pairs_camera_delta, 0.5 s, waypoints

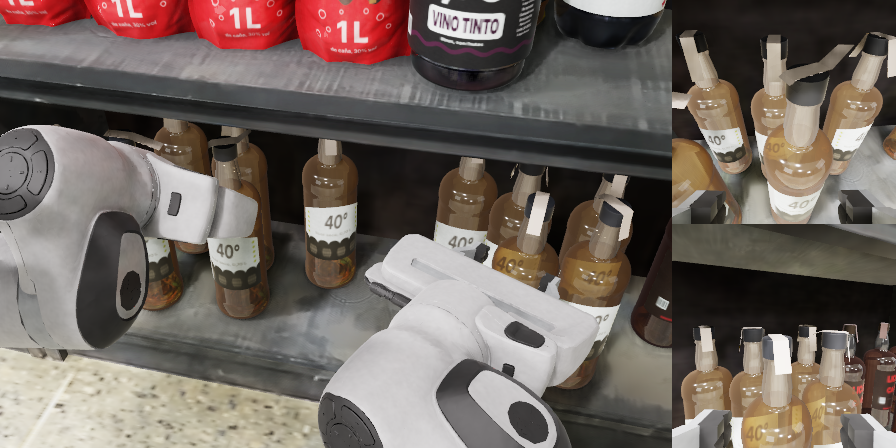R 176 45 698, 59 -39 71, 80 39 -45, 62. L -166 -24 783, 25 5 97, 95 21 -25, 61. Camera 719, 0 -76 -65

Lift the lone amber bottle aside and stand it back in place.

R: position x=-43 y=-43 z=+59 rotation rx=-2.0 ry=-3.3 rz=-1.3 grip=+2 | L: position x=+35 y=-30 z=+37 rotation rx=+9.0 ry=-3.6 rz=-5.8 grip=+2
